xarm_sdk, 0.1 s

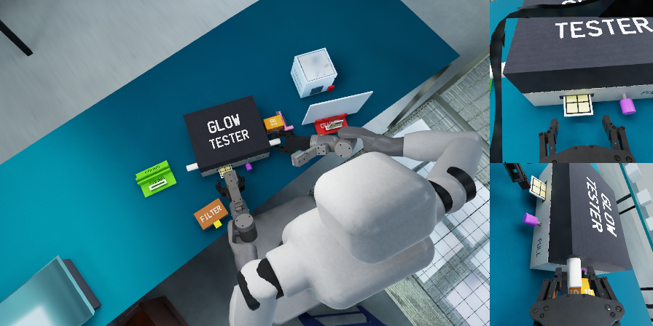R 383 -49 111, 55 70 -45, 70 -9 71, 39. L 336 164 64, 79 -11 -60, -13 -99 1, 68. Camera 64 237 1263, 24 -12 -96, -43 -90 1
right.set_servo_cartesian([382.5, -49.3, 111.4, 122.6, -32.7, 122.6])
right.set_gripper_position(459)
left.set_servo_cartesian([336.0, 163.7, 63.6, 179.3, -52.9, -6.9])
left.set_gripper_position(798)

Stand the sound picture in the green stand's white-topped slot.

right.set_servo_cartesian([382.6, -49.3, 111.4, 122.6, -32.9, 122.6])
right.set_gripper_position(474)
left.set_servo_cartesian([337.7, 166.1, 63.3, 179.5, -52.9, -7.1])
left.set_gripper_position(802)
